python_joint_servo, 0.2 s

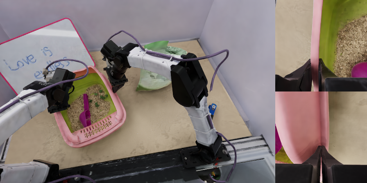R joints 41 124 107 -50 -7 24, 343 40 107, 21 35 -91, 34 -90 -27, 0. L joints -23 76 53 -46 -38 -31, 270 292 129, 48 46 -75, 35 -88 -32, 11. Camera -124 1 749, 56 -9 -82, -16 -99 0
right.servo_j([0.710, 2.156, 1.873, -0.873, -0.120, 0.422])
right.gripper.move(0.000)
left.servo_j([-0.394, 1.329, 0.917, -0.802, -0.662, -0.536])
left.gripper.move(0.011)

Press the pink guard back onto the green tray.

right.servo_j([0.712, 2.182, 1.919, -0.887, -0.116, 0.416])
left.servo_j([-0.401, 1.341, 0.899, -0.794, -0.650, -0.552])
left.gripper.move(0.000)
